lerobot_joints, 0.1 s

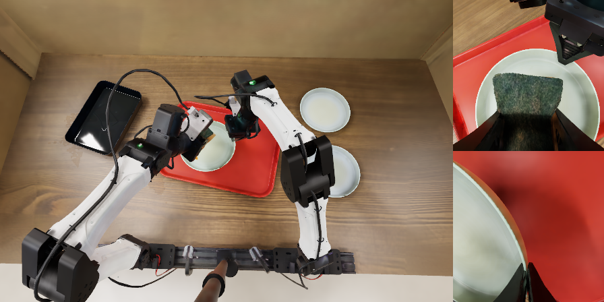R joints 24 130 110 -73 -19 8, 369 -21 89, -18 28 -94, 23 -92 -32, 3. L joints -22 81 57 -28 11 14, 336 80 172, 49 -40 -78, -63 -78 0, 40. Camera 50 -14 874, 33 2 -94, 3 -100 -1
{"right_j1.pos": 24.3, "right_j2.pos": 129.9, "right_j3.pos": 110.5, "right_j4.pos": -73.3, "right_j5.pos": -18.8, "right_j6.pos": 8.2, "right_grip.pos": 3, "left_j1.pos": -22.3, "left_j2.pos": 81.1, "left_j3.pos": 57.2, "left_j4.pos": -28.3, "left_j5.pos": 10.5, "left_j6.pos": 14.3, "left_grip.pos": 43}

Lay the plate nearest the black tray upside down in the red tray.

{"right_j1.pos": 23.6, "right_j2.pos": 127.1, "right_j3.pos": 112.3, "right_j4.pos": -74.3, "right_j5.pos": -19.3, "right_j6.pos": 7.5, "right_grip.pos": 0, "left_j1.pos": -22.5, "left_j2.pos": 82.8, "left_j3.pos": 58.3, "left_j4.pos": -28.3, "left_j5.pos": 10.0, "left_j6.pos": 13.6, "left_grip.pos": 0}
